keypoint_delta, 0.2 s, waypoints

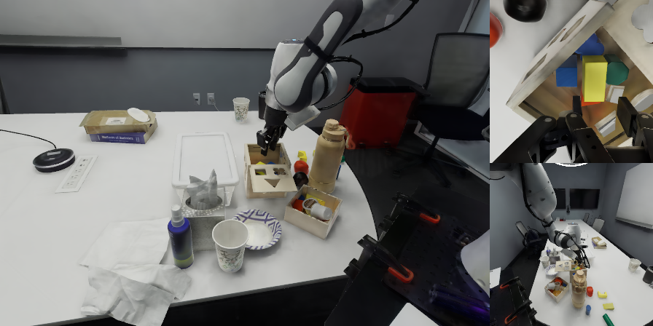R 96 449 754, -9 99 10, -67 1 -75, 41. Camera 605, 2 56 83, 100 -4 0

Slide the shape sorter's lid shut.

R500455463513502482509501498
